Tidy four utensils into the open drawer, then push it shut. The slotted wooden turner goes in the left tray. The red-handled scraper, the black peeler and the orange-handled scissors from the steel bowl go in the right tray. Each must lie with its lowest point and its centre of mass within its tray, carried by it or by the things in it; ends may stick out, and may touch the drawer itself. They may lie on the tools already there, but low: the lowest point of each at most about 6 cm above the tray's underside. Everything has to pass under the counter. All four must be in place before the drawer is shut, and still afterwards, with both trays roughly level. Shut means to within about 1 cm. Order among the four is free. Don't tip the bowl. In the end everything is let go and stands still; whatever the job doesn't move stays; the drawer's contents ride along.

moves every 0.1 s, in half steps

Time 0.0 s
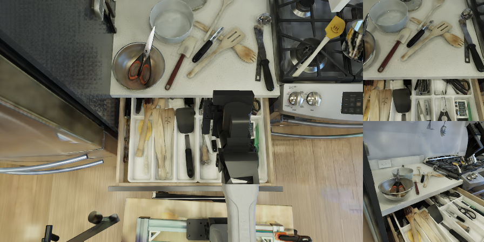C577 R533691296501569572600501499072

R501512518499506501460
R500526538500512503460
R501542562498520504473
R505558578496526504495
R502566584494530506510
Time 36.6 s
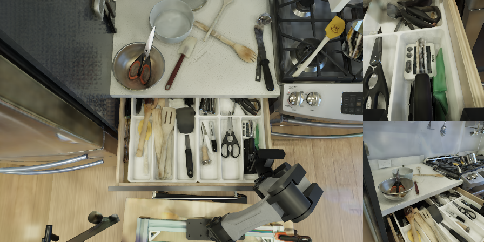C577 R578784277494563578599514497023

R494508500
R496504501
hold
hold
hold
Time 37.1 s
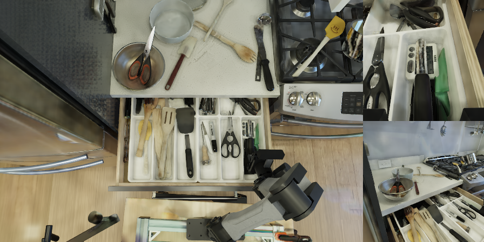C577 R578785277493561579599514498023

hold
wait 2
R499502499499500501514
R499502499499500501511
R499500499499500501511
R497502497
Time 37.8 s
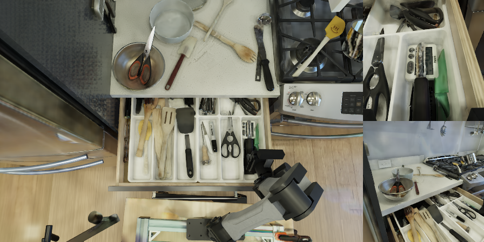C577 R578785278492561579599514499034

R496502496
R496502496
R496502496
R497478497
R497454497
R491428505
R485412514500502500500
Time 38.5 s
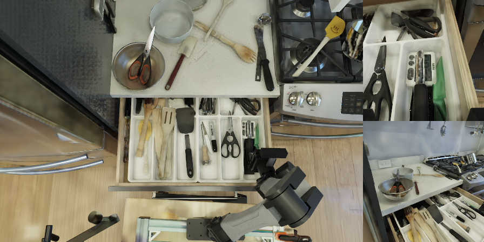C577 R580777279494559580599512499033

R464422523496506504500
R443440527490508510500
R434456529484512512500
R443460530483516511500
R451458530481520509500
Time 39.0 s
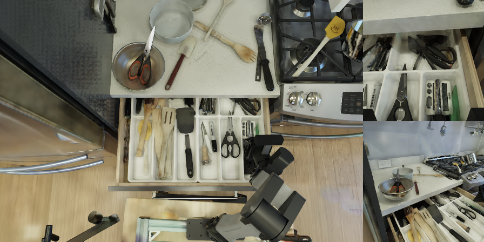C577 R571764289491558581599511503033

R458456531483522508500
R465450539486524505500
R471446544489524503500
R471444544489524503500
R469444543489524503500
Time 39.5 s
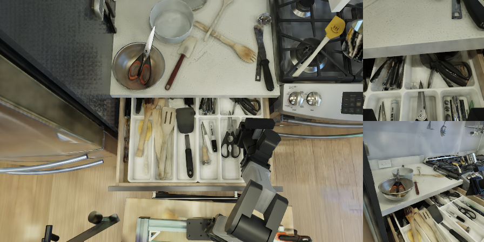C577 R560754300493562578599513498033

R468446544489524503500
R466448543489522503500
R465450544489522503500
R465452544489524503500
R462456547490524501500
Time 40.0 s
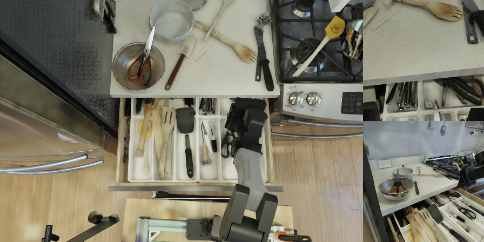C577 R552745311496564577599514494033

R461462548489524500500
R459474550487522501500
R461488548484524501500
R459502544483524502500
R458508543482524501500
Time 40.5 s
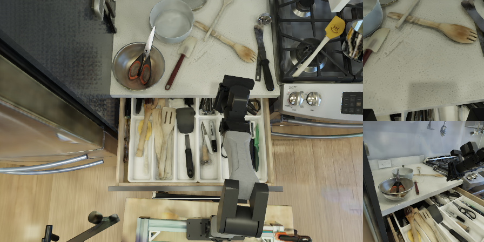C577 R541735327500565576598514488033

R456510547482522501500
R456510550484522501500
R456512550486522500500
R456516550486522500500
R456518550486522500500
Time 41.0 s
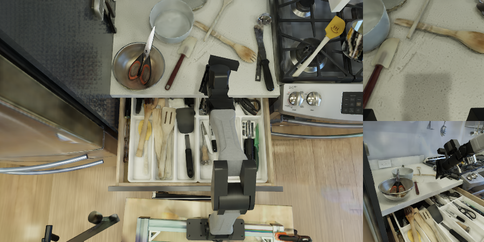C577 R530735341503568573597514482033

R456518550486522500500
R455518548486522500500
R455518548486520500500
R453520547484520498500
R456522544484520498500
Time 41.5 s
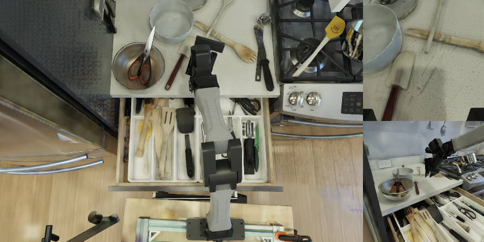C577 R519735356506570572596515477033

R473522520486518497500
R477526511486518497500
R483526508485516495500
R481522518486516497500
R481522509489514497500
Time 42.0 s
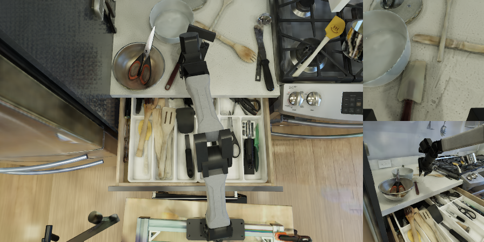C577 R513735365509571570595515472033

R483522500487512495500
R487524495487512495500
R489522500489512497500
R490524495489510497500
R490524495489510497500
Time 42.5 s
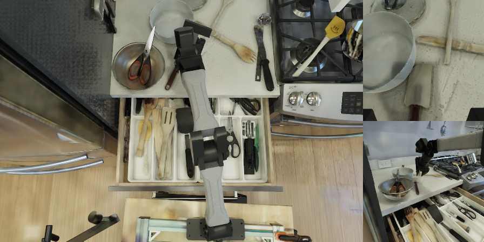C577 R510736368510573568594515470033

R490522495490510495500
R489522494490510495500
R492522488490510495500
R496522484490508495500
R499522482490508495500
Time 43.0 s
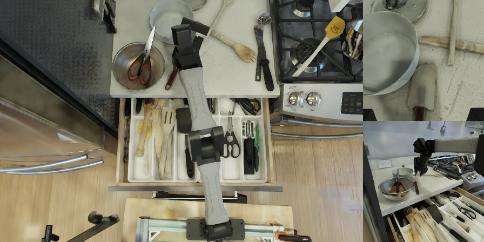C577 R508736369511573567594515469033

R500520486493508496500
R500518489493508496500
R500518489494508497500
R499516490494506497500
R497514491497504497500
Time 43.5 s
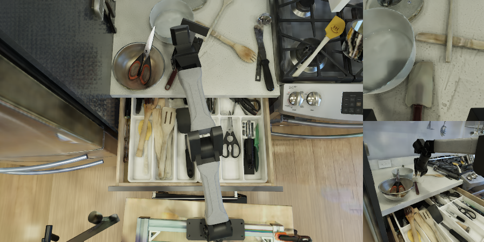C577 R508737368513574565593513466033

R500512494
R502512496
R503504500
R501496504
R501488507
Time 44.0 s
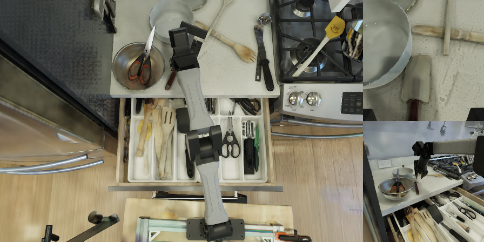C577 R508740367515576563593510465033

R500486508
R500486508
R500484508
R500484508
R500486506
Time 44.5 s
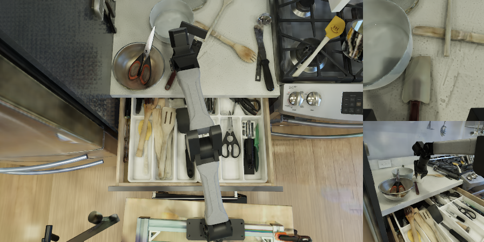C577 R508740367515576564593511465033

R501488504
R501490501
R501488501
R500488500
R500486500
R500488500
R500488500
R494500517507500502494
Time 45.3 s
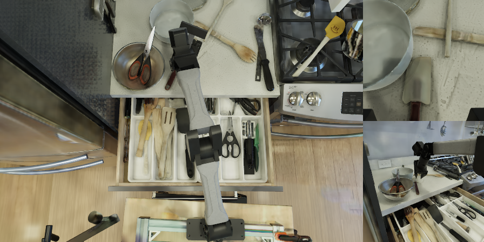C577 R508740368515575564593511465033

R489510532513500505494
R491514534513500505500
R492530532510500505500
R489548527
R491560522501500501500
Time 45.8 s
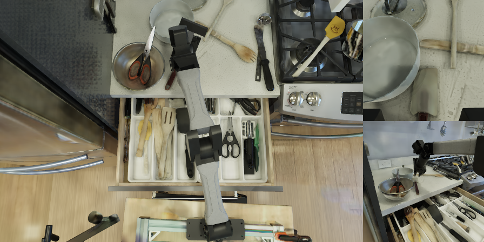C577 R507737372514570570593516466026

R491564517
R495572510
R497576506493500501500
R496576504492500500500
R496578501492500500500
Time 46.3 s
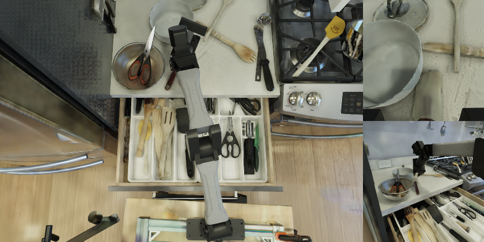C577 R507739374513568572593517467026

R497584497489500500500
R497584497489500500500
R497584494487500498500
R497586494487500498500
R499582493487500498500
